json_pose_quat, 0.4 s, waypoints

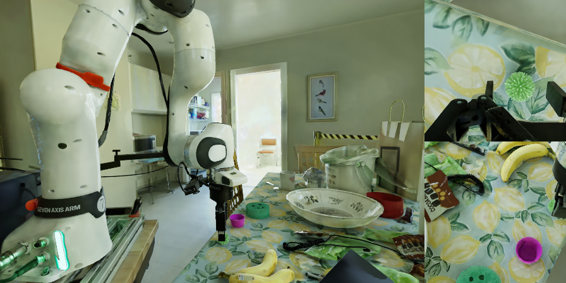R 342 172 37, 0 0 -100, 17 99 0, 63. Camera 278 -486 375, 6 100 -7, 100 -6 -3
{"arm": {"position": [0.342, 0.172, 0.037], "rotation": [0.001, 0.083, 0.997, 0.001], "gripper": 0.063}}

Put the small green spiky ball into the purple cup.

{"arm": {"position": [0.343, 0.172, 0.023], "rotation": [0.001, 0.079, 0.997, 0.001]}}
